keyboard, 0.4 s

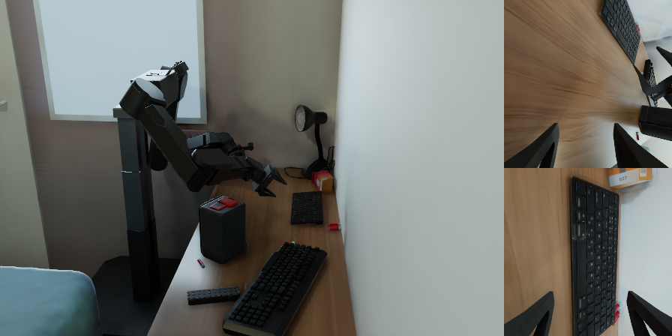R 105 720 1735, 78 60 19, 62 -78 -7, 64. L -36 722 1976, 53 52 -67, 9 -82 -56, 48. Camera 799, 0 34 94, 100 0 0

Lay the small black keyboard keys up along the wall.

L> z2
